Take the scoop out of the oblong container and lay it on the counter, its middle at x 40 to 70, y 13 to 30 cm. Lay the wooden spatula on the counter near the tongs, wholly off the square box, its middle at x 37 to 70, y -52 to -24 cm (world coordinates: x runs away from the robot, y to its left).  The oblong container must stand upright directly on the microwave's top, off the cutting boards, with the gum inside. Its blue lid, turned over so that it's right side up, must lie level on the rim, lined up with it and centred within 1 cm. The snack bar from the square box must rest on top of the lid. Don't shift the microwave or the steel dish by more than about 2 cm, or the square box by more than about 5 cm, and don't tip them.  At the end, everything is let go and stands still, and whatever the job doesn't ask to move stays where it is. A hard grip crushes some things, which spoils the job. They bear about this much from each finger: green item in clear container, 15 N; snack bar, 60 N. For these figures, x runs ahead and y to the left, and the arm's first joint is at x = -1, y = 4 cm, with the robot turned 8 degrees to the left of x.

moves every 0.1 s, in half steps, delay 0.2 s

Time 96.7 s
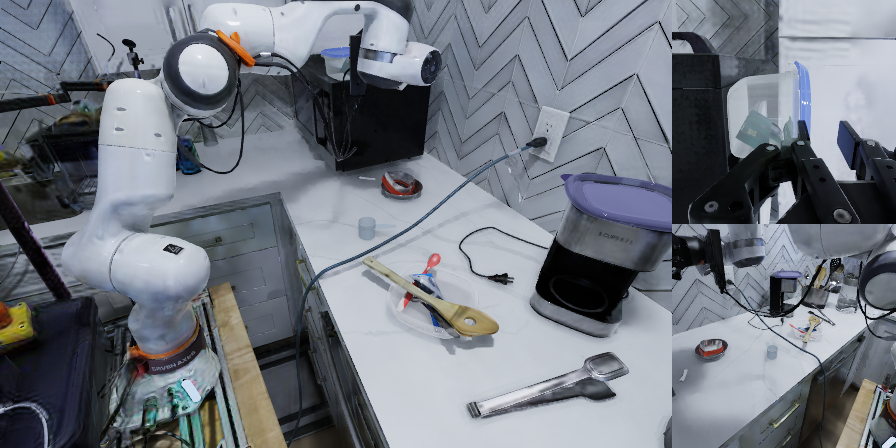C534 R509533524453500588500400500030e438529401

R510492513503506503500
R511492512503506503500
R512492510503506503500
R512492510503506503500
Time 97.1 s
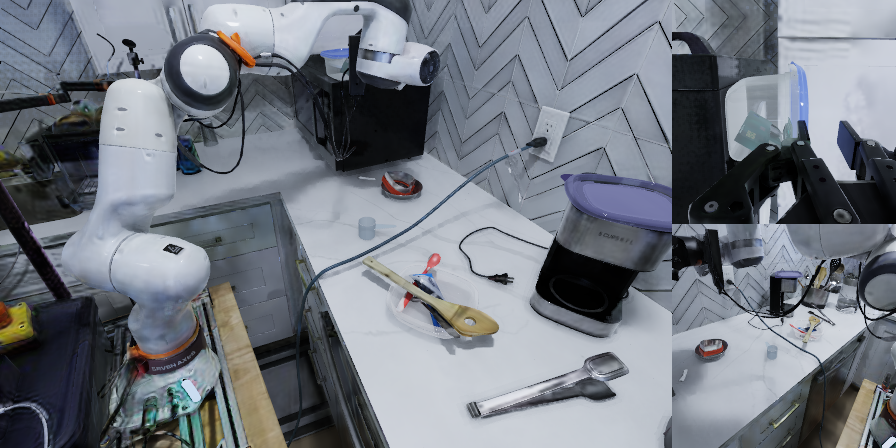C534 R508533525453500588500400500030e438529402

R509492508503504503500
R506494505
R504496501
R504498498
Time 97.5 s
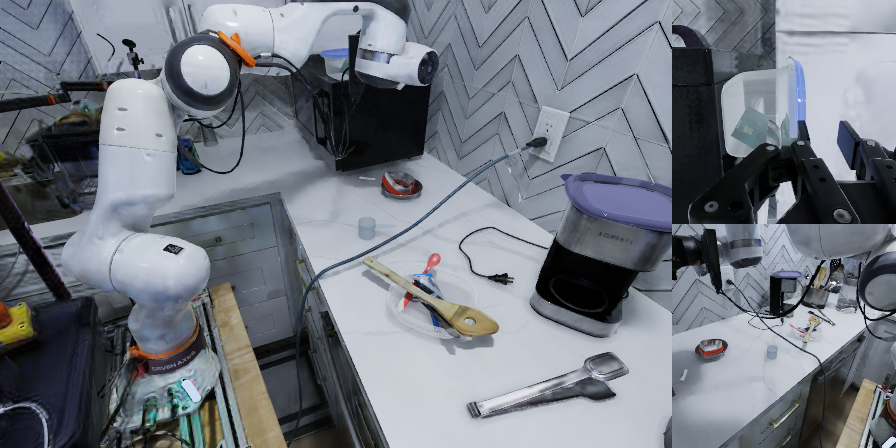C534 R509533527455498589501400499030e438529402

R504498498
hold
hold
hold
